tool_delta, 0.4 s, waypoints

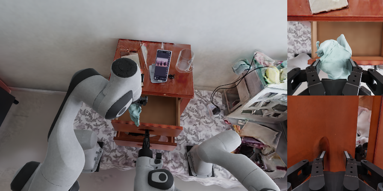R 36 907 242, 8 33 94, -4 95 -32, 35. L -39 664 317, 2 99 14, 99 0 -10, 56. Camera 1133, 2 88 48, 100 -2 0

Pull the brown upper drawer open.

R503527469498502499500 L500500500500500500462
